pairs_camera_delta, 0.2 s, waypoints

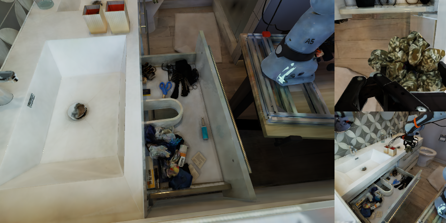R -56 -507 653, 3 45 89, -100 8 0, 69. Camera 435, 0 -45 -89

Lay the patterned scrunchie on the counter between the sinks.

position x=-99 y=+0 z=+9 rotation rx=-1.7 ry=+0.0 rz=-0.7 grip=-40
